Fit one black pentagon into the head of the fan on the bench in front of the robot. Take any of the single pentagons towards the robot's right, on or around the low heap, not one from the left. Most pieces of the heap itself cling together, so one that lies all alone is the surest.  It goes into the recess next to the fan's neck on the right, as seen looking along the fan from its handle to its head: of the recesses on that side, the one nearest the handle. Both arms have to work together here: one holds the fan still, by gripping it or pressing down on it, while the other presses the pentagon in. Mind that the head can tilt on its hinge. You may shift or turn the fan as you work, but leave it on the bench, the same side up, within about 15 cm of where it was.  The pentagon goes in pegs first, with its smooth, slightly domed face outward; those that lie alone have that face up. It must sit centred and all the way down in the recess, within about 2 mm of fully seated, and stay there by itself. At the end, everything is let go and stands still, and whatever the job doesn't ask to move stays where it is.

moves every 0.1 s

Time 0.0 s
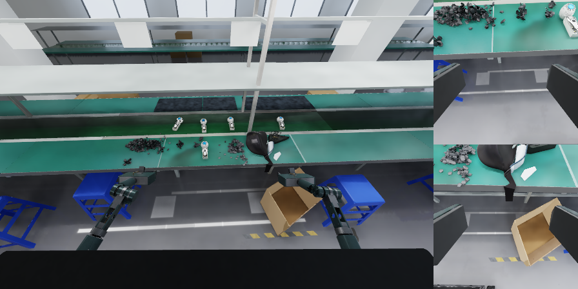C546 R605693374500569572600498502080e610643235 L399689373499568573600501499080e393644235 E500547

B505500503
R500496503 L500498501 B510501501
R500496503 L500498501 B515501500
R500497502 B518502500
R500498501 B519502500
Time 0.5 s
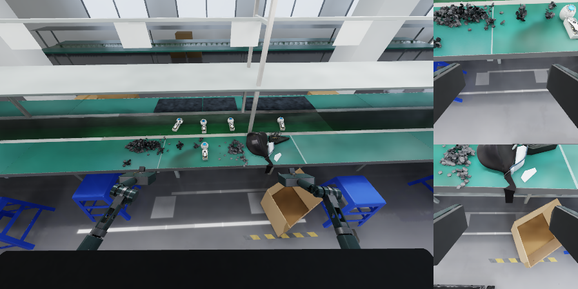C546 R605693374500569572600498502080e610643235 L399689373500568573600501499080e393644235 E500547

B519502500
B519502500
B519503500
B519503500
B520503500
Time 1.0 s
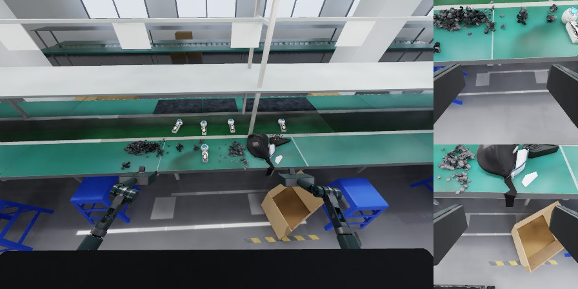C546 R605693374500569573600498502080e610643235 L399689373499568573600501499080e393644235 E500547

B520502500
B520502500
B519502500
B519503500
B519503500
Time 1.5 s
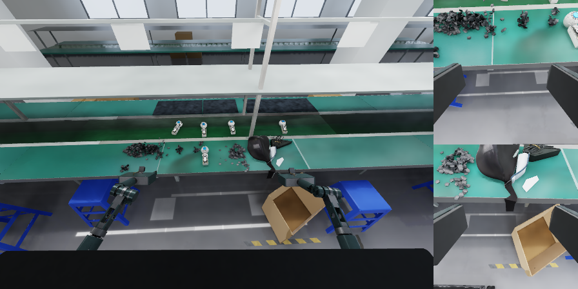C546 R605692374500569573600498502080e610643235 L399689373499568573600501499080e393644235 E500547

B519503500
B520502500
B520502500
B520502500
B519503500
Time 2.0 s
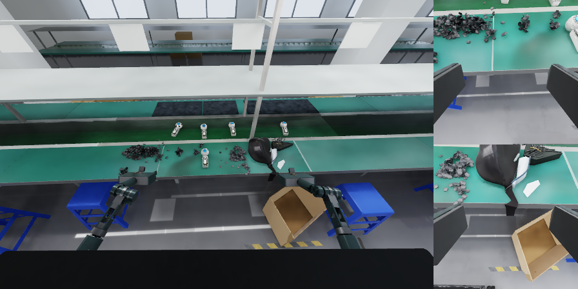C546 R605692374500569573600498502080e610643235 L399689373499568573600501499080e393644235 E500547

B519503500
B519503501
B519502500
B519502500
B519502500
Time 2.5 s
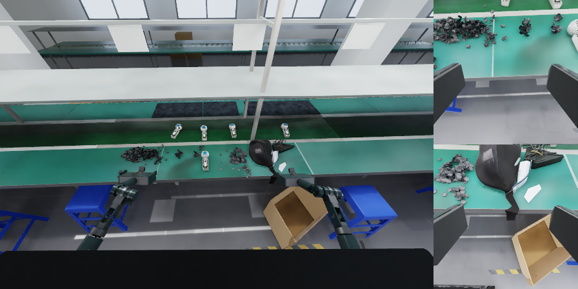C546 R605692374500569573600498502080e610643235 L399689373499568573600501499080e393644235 E500547

B519503500
B520503500
B520503500
B520502500
B520502500
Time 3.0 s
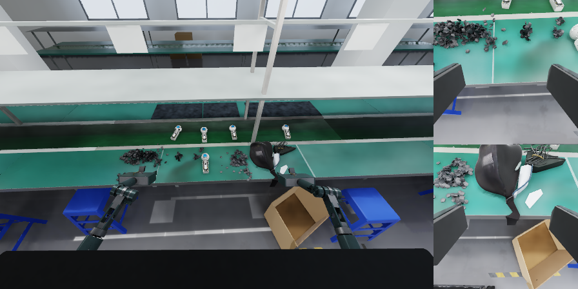C546 R605692374500569573600498502080e610643235 L399689373499568573600501499080e393644235 E500547

B519502500
B519503500
B519503500
B519503500
B519502500
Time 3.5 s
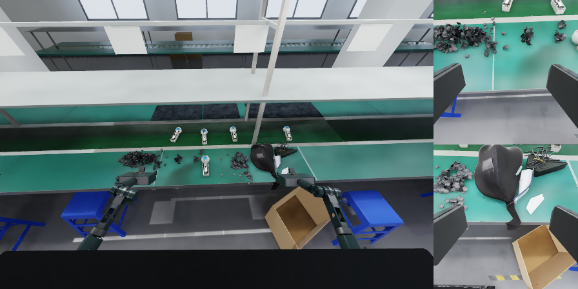C546 R605692374500569573600498502080e610643235 L399689373499568573600501499080e393644235 E500547

B520502500
B520502500
B520503500
B519503500
B519503500
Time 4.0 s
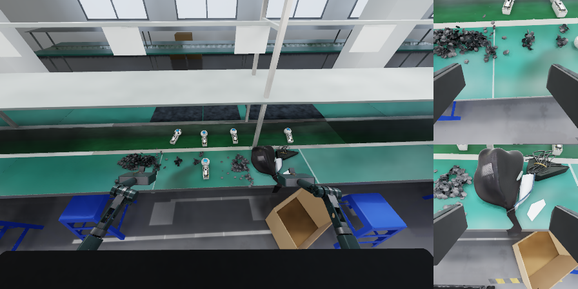C546 R605692374500569573600498502080e610643235 L399689373499568573600501499080e393644235 E500547

B519502500
B519502500
B520502500
B520503500
B520503500
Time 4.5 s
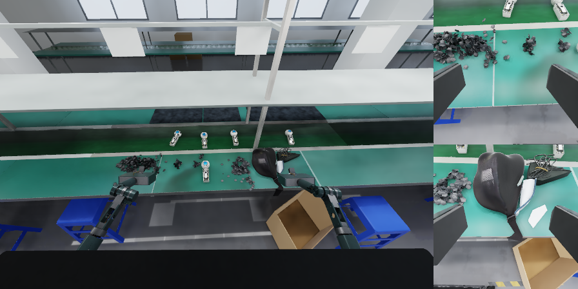C546 R605692374500569573600498502080e610643235 L399689373499568573600501499080e393644235 E500547

B519503500
B519502500
B519502500
B519502500
B519502500
